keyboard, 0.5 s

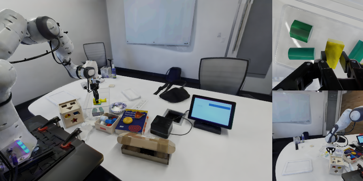R -362 586 974, 0 99 -14, -45 13 88, 30. Camera 660, -2 45 89, 100 4 0

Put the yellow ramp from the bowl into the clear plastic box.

> a4 f18 s2 q1 x30
